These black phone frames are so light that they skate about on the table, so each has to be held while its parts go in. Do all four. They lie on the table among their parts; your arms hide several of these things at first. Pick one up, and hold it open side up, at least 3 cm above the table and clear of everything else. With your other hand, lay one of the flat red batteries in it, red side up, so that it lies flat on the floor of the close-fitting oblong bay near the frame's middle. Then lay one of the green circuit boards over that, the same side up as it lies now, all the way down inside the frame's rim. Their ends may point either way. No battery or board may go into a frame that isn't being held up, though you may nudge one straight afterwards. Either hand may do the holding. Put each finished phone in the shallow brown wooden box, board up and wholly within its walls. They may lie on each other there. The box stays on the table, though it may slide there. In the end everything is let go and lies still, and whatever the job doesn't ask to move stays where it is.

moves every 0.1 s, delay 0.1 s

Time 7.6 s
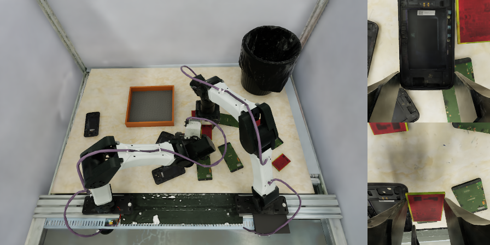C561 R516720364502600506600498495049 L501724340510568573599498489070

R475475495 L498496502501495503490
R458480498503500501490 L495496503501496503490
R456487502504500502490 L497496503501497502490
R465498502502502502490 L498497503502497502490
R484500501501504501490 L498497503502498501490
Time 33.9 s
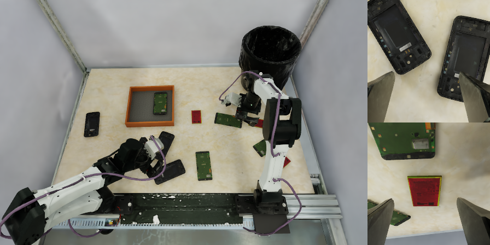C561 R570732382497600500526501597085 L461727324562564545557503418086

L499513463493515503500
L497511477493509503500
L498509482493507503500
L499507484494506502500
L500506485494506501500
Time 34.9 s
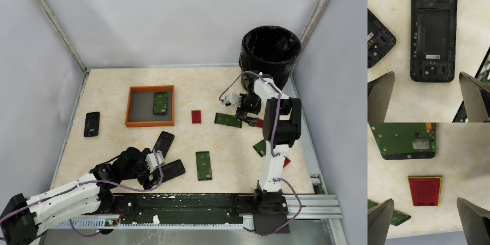C561 R570732382497600500526501597085 L461730313567568530542499409086

hold
hold
hold
hold
R499504500500500500488 L501503500
R500508500500500500488 L502506499501501500500
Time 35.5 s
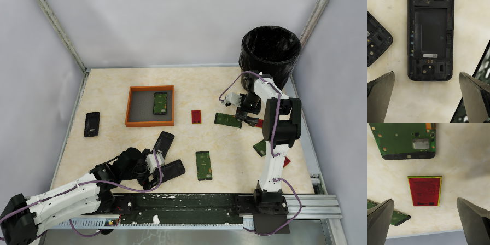C561 R570732382497600499526501597084 L461731312567568529542498409086

R500513500500499500490 L503510499
R500515503 L504510502
R500515506 L505509504
R500515507 L506507506502499498500
R500513507 L506501507503499497500
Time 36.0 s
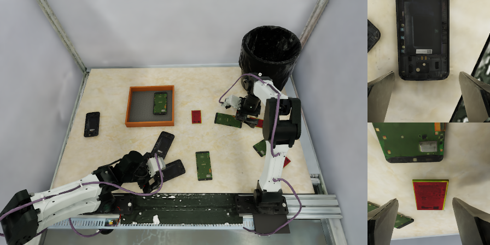C561 R570734380497600498526503597074 L460736309566570526539497408086

R500515506 L506501508503499497500
R500515506 L505502507503499497500
R500516506 L504505507503499498500
R500514506 L504503506502499498500
R500512506 L504499507503499498500
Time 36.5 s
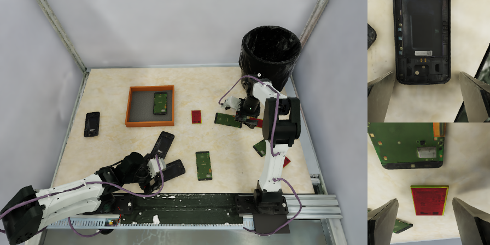C561 R570737380497600498526502597074 L461738310567569526539497408086

R500510506 L503499506502499498500
R500508505 L502499505
R500508504 L502499505
R500508504 L502499504
R500507503 L502499504
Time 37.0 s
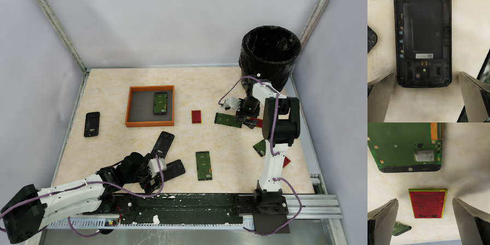C561 R570738381497600499526502597074 L462739310568568527539498408086

R500505503 L501499503
R500503502 L500499502
R500503501
R500503500
R500503500
R499503500
R499503500
R499503500
R500502500
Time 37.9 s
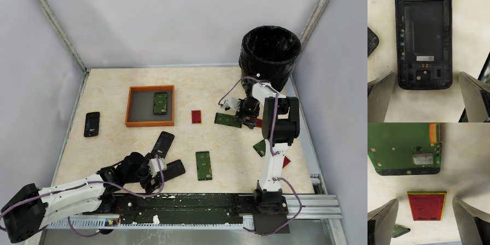C561 R570739381497600499525502597073 L462738311569567527539498408086

R500502500
R500502500
R500502500
R500502500500500500463 L499501500500499501472
R500502500500500500463 L499501500500499501472
R498502498499500501473 L499501500500499501480
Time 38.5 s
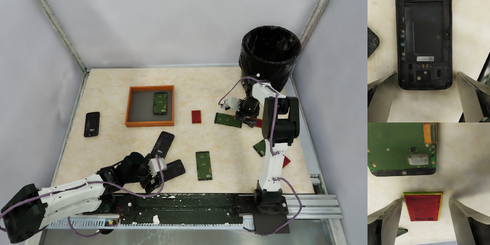C561 R571739382498600501525500597056 L462738311569567528539498408075

R498502496498500501488 L499501500500499501489
R498502495498500501488 L499501500500499501489
R498502495498500501488 L500501500500499500489
R498496495 L499494501
R498490495 L499488500
R491478493498506501490 L507479505499494500490
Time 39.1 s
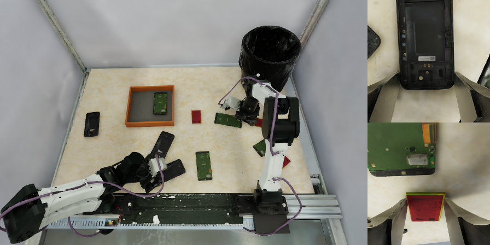C561 R571739382498600501525500597049 L462738311568567528539499408070

R483467493499512502490 L516470511499489500490
R466460488499525502490 L535467523499476499490
R451453486500537502490 L547471533500465498490
R441448487503546502490 L553479541500454498490
R438444486505552502490 L557478550502447496490
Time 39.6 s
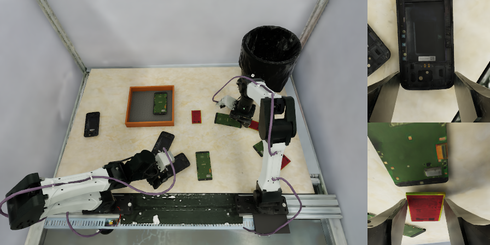C561 R562737379498600496541504591049 L470732315558572538554500416070

R439441485506556501490 L560470555506444492490
R440438486508558501490 L562466556507443490490
R440437487509559500490 L554473550506445493490
R442438487509560500490 L544481543504446496490
R443440487508559499490 L526488531503457499490
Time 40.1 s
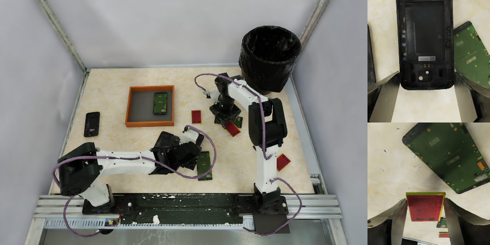C561 R538729372497600498583504556049 L497725333529569566592499461070

R444441487508559499490 L510492520503467501490
R444448491508549499490 L493495508502479503490
R443457493507540498490 L489496503502488504490
R447470497506528498490 L491497501502493503490
R452484500504519497490 L494496501503496502490
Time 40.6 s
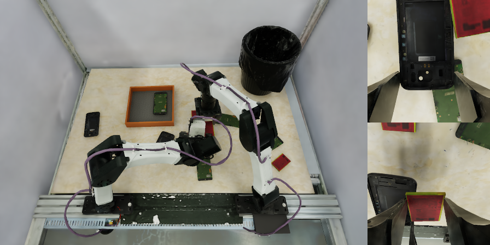C561 R514717367498600505600502509049 L503723340508569572600498491070

R471494500502514497490 L497495502503497502490
R486496501503510497490 L498495502503497502490
R498489502504509498490 L499496501503498502490
R502484504506507499490 L501497501
R503483505506506499490
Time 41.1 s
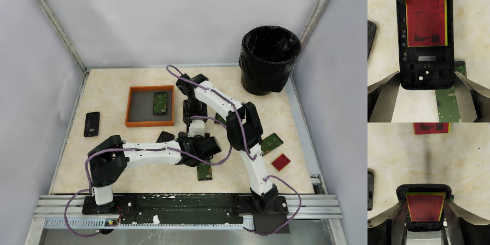C561 R502721366500600503600500499049 L502722340505568574600500494070

R503483505506505499490
R504483504505504498490
R504483504505504498490
R504483503505504499490
R502483504505503499490
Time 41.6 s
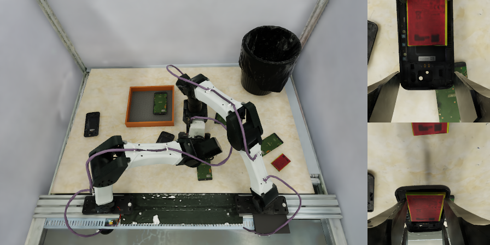C561 R503721366501600503600499497049 L502723340504567574600501494070

R501483503505502500490
R500483502504501501490
R500484502504500501490
R499486501503500502490
R498491501
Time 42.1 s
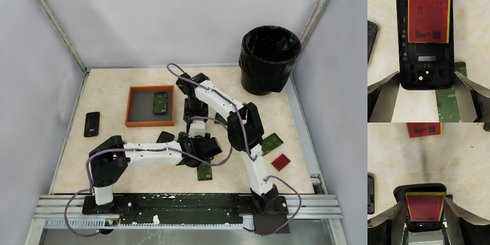C561 R503719367503600507600498495049 L502722341504567574600501494070

R498497500
R498502499
R498503499
R499503499
R499503499
R499503499
R499503499
R499503499
R499503500
R499503500
R498504497499499500490
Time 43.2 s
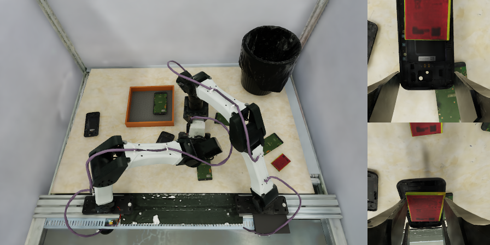C561 R503716367501600509600499495049 L502722341504567574600501494070

R498505494499497500490
R497508488499496500490
R496511483499494500490
R499513482499495500490
R499509487501496501490
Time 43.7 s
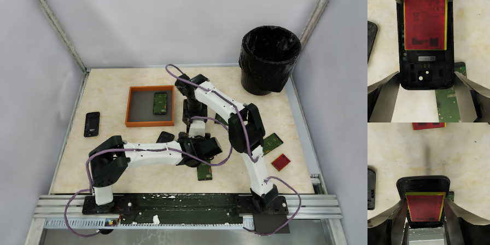C561 R502719364502600506600498497049 L502722341504567574600500494070

R499503495503497502490
R500500499503498502490
R501499500502498501490
R502499499
R502500498
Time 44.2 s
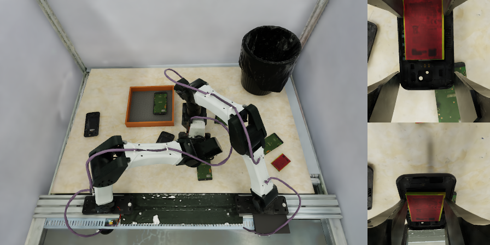C561 R501721362501600507600499499049 L502722341504567574600500494070

R502500498
R502500498501499500514
R502499498501499500512
R501499500501499500511
hold
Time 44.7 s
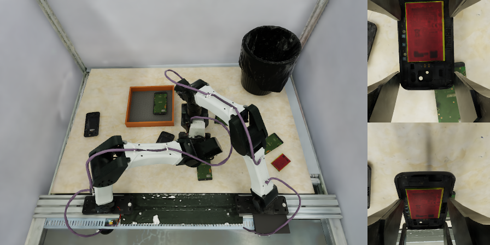C561 R502720361501600507600499500060 L502722341504567574600500494070

hold
R500502501
R501497503
R502492506 L500500500499500499490
R516487509 L500500500501500492490
R529481513 L500500500502500485490
R555484511 L500498500505499473490
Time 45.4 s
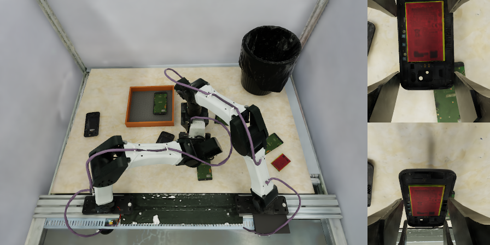C561 R502719362500600508600500502060 L502724340505567574600499494070

R576484508 L505488501507498461490
R575487502 L514477506511497461490
R561492501 L520473510513496465490
R532498502 L523473511520495481490
R512503500499496501500 L515477509526493497490
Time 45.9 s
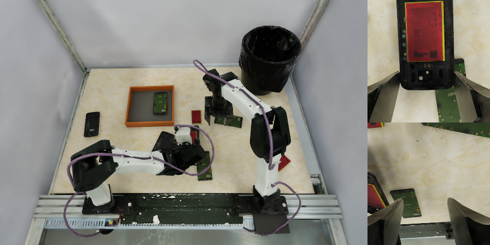C561 R528713364502600509600498497060 L500727339522559578596473493070

R502504500499497501500 L508479508532491509490
R500504500 L503486507534491517490
R494510490 L495485510527492515490
R487516480501500501500 L489480512519493510490
R474526462503499501526 L468477510502495507490
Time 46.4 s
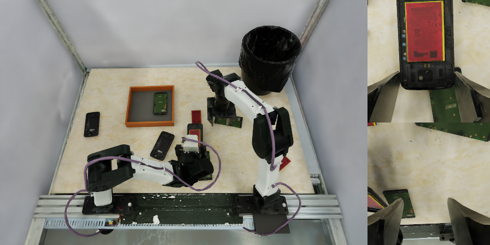C561 R529715363502600508600498501060 L502727339514537592599487490070

R462531451506499502526 L449482507489497507490
R455533448509500502519 L427485503477499509490
R455535453511502502500 L415491500468500509490
R464528470510505502500 L429502493470501509490
R473522484509507502500 L446512486473504510490
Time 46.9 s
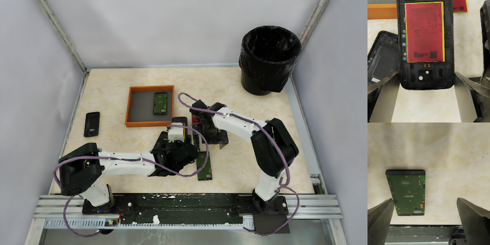C561 R517728339501600510599498512085 L483719344507550586600491497070

R484511500508508502500 L468518482480506510490
R493505507507508502500 L482516483486506508490
R498502508505507500500 L490509488492504505490
R500501506503505500500 L492503494496502502490
R500500504502505499500 L494500496
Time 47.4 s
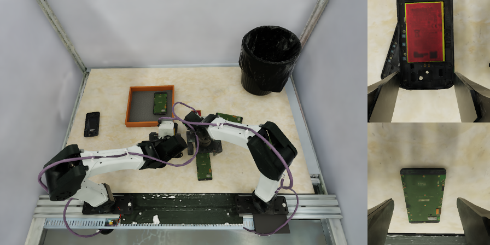C561 R511732336499599516600499509085 L474722341505566575600498494070

R501500504502504499500 L494500498
R501501503502503499500 L495499498
R501501502 L496499499
L498499500
hold
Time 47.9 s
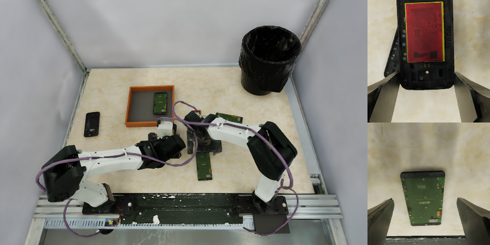C561 R511732337500598518600499506085 L473722340506568573600499493070

hold
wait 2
R510495499 L500500500501500506490
R519489499 L500499500501500511490
R532480500 L499499501501500524490
R542474501 L500497503502499535490
